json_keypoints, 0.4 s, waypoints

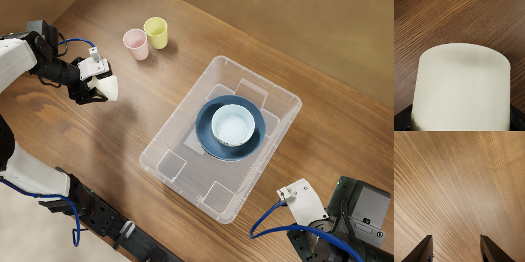R 257 -240 203, 22 -13 -97, 84 -48 25, 40. L 287 403 97, 34 -30 -89, -61 -79 3, 69. Camera 155 -39 755, 25 19 -95, 55 -83 -2
{"right": {"points": [230.5, -224.5, 318.7, 231.6, -225.7, 195.1, 281.6, -254.7, 210.3]}, "left": {"points": [246.0, 438.7, 204.3, 260.1, 367.6, 98.8, 314.5, 437.8, 96.1]}}

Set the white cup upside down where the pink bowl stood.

{"right": {"points": [230.5, -224.6, 318.9, 231.5, -225.8, 195.2, 281.8, -254.9, 210.5]}, "left": {"points": [283.8, 495.6, 207.2, 248.6, 502.4, 90.2, 279.7, 538.2, 92.6]}}
